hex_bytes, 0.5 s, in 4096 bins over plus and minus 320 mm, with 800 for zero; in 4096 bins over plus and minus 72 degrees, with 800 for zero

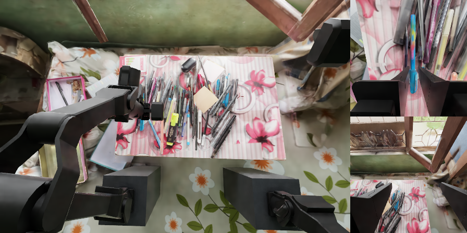R 292 262 202, 0 65 76, 100 2 -2, 86. L -147 602 140, 0 99 11, 100 1 -4, 15. Camera 634, -3 98 21, 100 3 0

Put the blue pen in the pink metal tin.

8008008008008008000008047FD835800800800D1A
